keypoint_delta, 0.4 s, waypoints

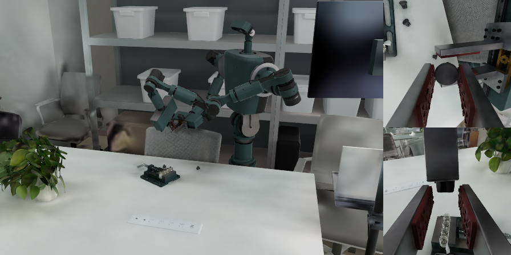R -84 638 1710, -54 22 -81, -83 3 56, 19. L -94 618 1694, 31 83 47, 44 -56 70, 18. Camera 870, 0 34 94, 100 0 0

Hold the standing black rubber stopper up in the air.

R505497506505500497494501505 L500500500497504495503496505
